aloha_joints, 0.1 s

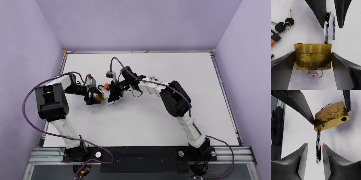R joints 43 134 100 -7 -54 5, 302 172 92, -24 89 -38, 81 -4 -59, 30. L joints 12 110 70 -60 62 93, 322 238 80, 9 -88 -46, -97 -17 15, 67. Camera -156 7 953, 51 1 -86, 0 -100 -2
[0.208, 1.922, 1.213, -1.055, 1.090, 1.623, 0.76, 0.747, 2.341, 1.737, -0.116, -0.945, 0.083, 0.34]

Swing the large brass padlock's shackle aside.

[0.211, 1.917, 1.206, -1.056, 1.076, 1.624, 0.29, 0.699, 2.278, 1.703, -0.204, -0.976, 0.002, 0.34]
